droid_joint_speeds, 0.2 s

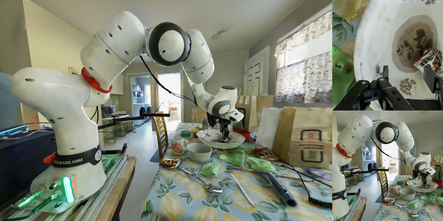R joints -12 51 37 -95 -9 157 34, 701 311 109, 18 46 -87, 25 83 49, 55. Camera 278 -375 347, 6 99 -9, 100 -6 -3

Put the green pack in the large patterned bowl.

[-0.70, 0.00, 0.42, -0.17, -0.10, -0.72, -1.20, 0.38]
